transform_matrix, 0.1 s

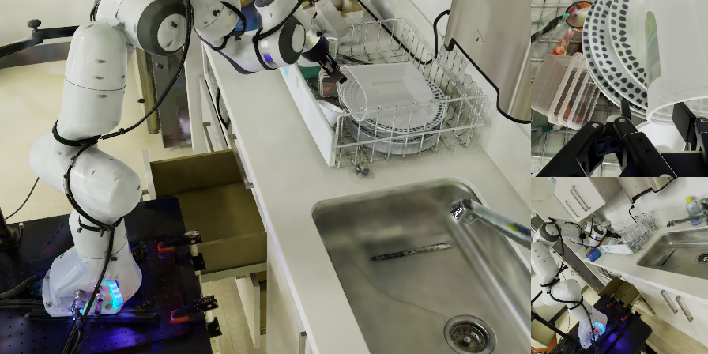R 357 -665 159, 11 -61 -78, -99 -7 -9, 46. Camera -1024 -94 1139, 71 -19 -67, -26 -97 0
matrix: -0.001 -0.994 0.110 0.357 -0.787 -0.067 -0.613 -0.665 0.616 -0.087 -0.783 0.159; gripper: 0.046

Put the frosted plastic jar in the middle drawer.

matrix: 0.008 -0.990 0.140 0.360 -0.785 -0.093 -0.613 -0.672 0.620 -0.105 -0.778 0.155
